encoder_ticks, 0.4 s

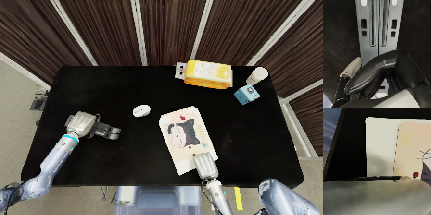R joints 45 -107 -27 -103 -40 103 -52, 265 -197 15, 1 15 -99, 92 39 7, 0, tips -11 101 101, -31 108 136, -31 78 86, -48 80 77, -59 82 57. L joints -34 -71 -14 -98 45 48 52, 413 316 88, -3 -17 -98, 97 -22 1, 59, tips 9 89 124, 27 141 142, 27 84 83, 38 88 64, 54 84 55. Camera 266 -18 749, 37 1 -93, 2 -100 0
2555,828,1744,876,1588,3224,1455,0,-11,101,101,-31,108,136,-31,78,86,-48,80,77,-59,82,57,1663,1244,1888,928,2555,2595,2637,59,9,89,124,27,141,142,27,84,83,38,88,64,54,84,55

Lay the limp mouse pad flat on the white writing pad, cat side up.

2614,867,1803,825,1646,3187,1436,36,-15,97,113,-32,114,139,-31,78,86,-48,80,77,-59,82,57,1663,1244,1888,928,2555,2595,2637,42,9,88,124,27,140,142,27,84,83,38,88,64,54,84,55
